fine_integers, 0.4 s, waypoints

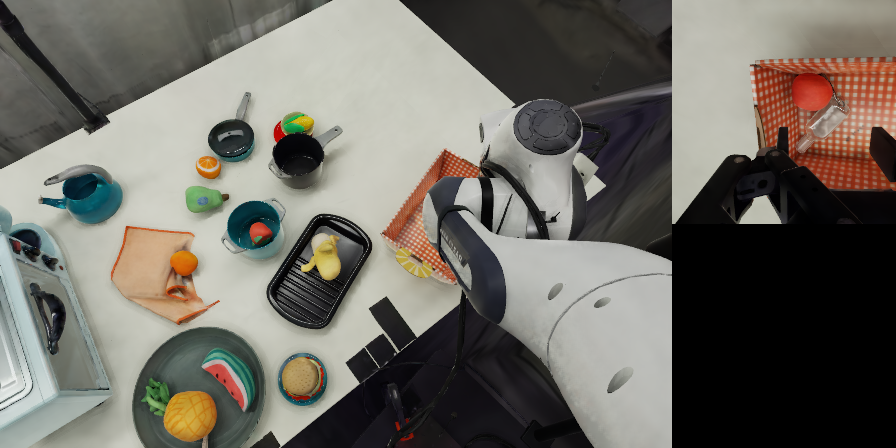R 333 -517 180, 4 -31 -95, -10 94 -31, 62. Camera 297 -62 858, 27 -28 -92, -71 -71 1
33286,-51735,17976,-1591,30747,-4935,6198

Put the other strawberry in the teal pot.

33766,-55795,5059,-1574,30800,-4869,6136
